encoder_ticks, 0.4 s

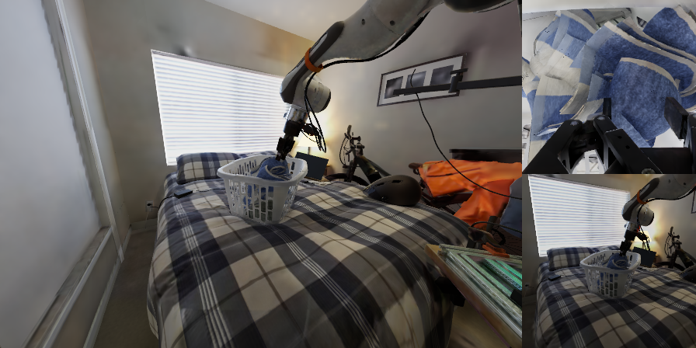R joints -5 34 -39 -93 44 130 -48, 619 -411 302, 34 1 -94, 20 98 9, 51. Camera 470 332 415, 30 -92 -24, -95 -31 0
1993,2432,1608,985,2544,3527,1496,51

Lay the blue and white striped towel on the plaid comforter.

1985,2419,1621,970,2565,3540,1469,52
